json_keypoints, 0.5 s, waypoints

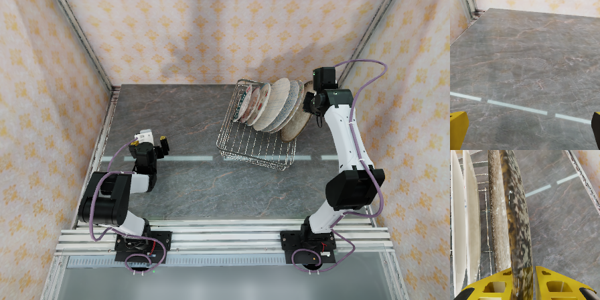R 424 -325 258, 55 -22 -81, -37 -93 0, 10. L 381 315 87, 91 20 -37, 21 -98 0, 93. Camera -153 21 971, 49 -2 -87, -1 -100 2
{"right": {"points": [358.0, -298.5, 354.8, 429.4, -311.0, 258.0, 418.4, -338.4, 257.9]}, "left": {"points": [272.4, 291.5, 131.1, 393.3, 259.7, 86.7, 369.4, 370.2, 86.5]}}

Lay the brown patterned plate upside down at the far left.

{"right": {"points": [330.8, -339.2, 447.2, 408.1, -359.5, 357.1, 399.6, -377.6, 356.1]}, "left": {"points": [272.5, 291.5, 131.1, 393.4, 259.8, 86.8, 369.4, 370.2, 86.6]}}
